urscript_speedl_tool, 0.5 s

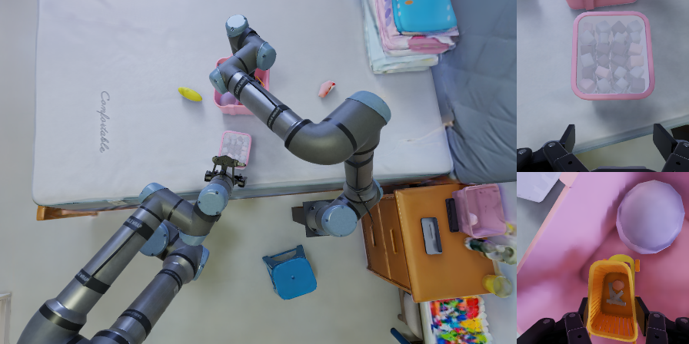R 10 987 508, 16 97 -21, -60 26 76, 55. L -76 920 118, 6 93 35, 99 0 -17, 88. Camera 1091, 4 99 14, 100 -4 0

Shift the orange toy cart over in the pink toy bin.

speedl(in_tool([0.014, -0.033, 0.017, -0.01, 0.17, 0.63]), a=5) # right
rq_move(211) # right
speedl(in_tool([0.000, 0.000, 0.000, 0.00, 0.00, 0.00]), a=5) # left
rq_move(0) # left
